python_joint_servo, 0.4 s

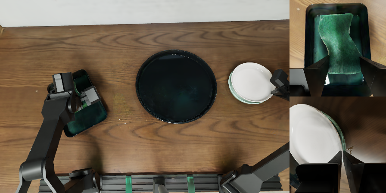R joints -42 129 103 -66 -21 -7, 355 -485 52, 21 29 -93, -54 -76 -36, 1. L joints 10 80 47 -33 -8 -17, 301 325 87, 37 20 -91, 47 -88 0, 51. Camera 64 39 798, 35 2 -94, 1 -100 -2
right.servo_j([-0.736, 2.253, 1.789, -1.151, -0.372, -0.127])
right.gripper.move(0.001)
left.servo_j([0.172, 1.401, 0.825, -0.577, -0.135, -0.289])
left.gripper.move(0.051)

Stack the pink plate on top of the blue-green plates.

right.servo_j([-0.732, 2.260, 1.788, -1.146, -0.366, -0.122])
right.gripper.move(0.023)
left.servo_j([0.178, 1.505, 0.687, -0.336, -0.141, -0.298])
left.gripper.move(0.013)
